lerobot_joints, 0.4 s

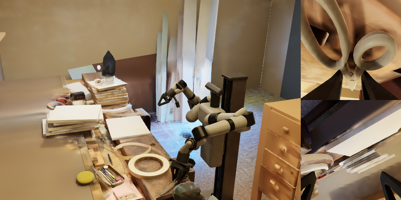R joints 45 69 126 -142 28 -39 -87, 322 -251 183, 77 3 -63, 31 86 41, 89. L joints -20 114 -3 -108 -27 -48 -46, 470 481 80, 36 25 -90, -57 82 0, 26. Torso joints 400. Base. Camera 912 1574 913, -26 -90 -34, -96 28 0
{"right_j1.pos": 45.3, "right_j2.pos": 69.1, "right_j3.pos": 125.6, "right_j4.pos": -142.0, "right_j5.pos": 28.0, "right_j6.pos": -39.0, "right_j7.pos": -86.6, "right_grip.pos": 99, "left_j1.pos": -20.1, "left_j2.pos": 114.1, "left_j3.pos": -3.1, "left_j4.pos": -108.2, "left_j5.pos": -27.1, "left_j6.pos": -47.9, "left_j7.pos": -46.0, "left_grip.pos": 29, "t1.pos": 400.0, "forward.pos": 0.0, "left.pos": 0.0, "turn_left.pos": 0.0}

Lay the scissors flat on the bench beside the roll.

{"right_j1.pos": 45.3, "right_j2.pos": 69.1, "right_j3.pos": 125.6, "right_j4.pos": -142.0, "right_j5.pos": 28.0, "right_j6.pos": -39.0, "right_j7.pos": -86.6, "right_grip.pos": 99, "left_j1.pos": -20.0, "left_j2.pos": 113.8, "left_j3.pos": -3.9, "left_j4.pos": -108.8, "left_j5.pos": -28.0, "left_j6.pos": -47.0, "left_j7.pos": -45.3, "left_grip.pos": 0, "t1.pos": 400.0, "forward.pos": 0.0, "left.pos": -0.1, "turn_left.pos": 0.0}
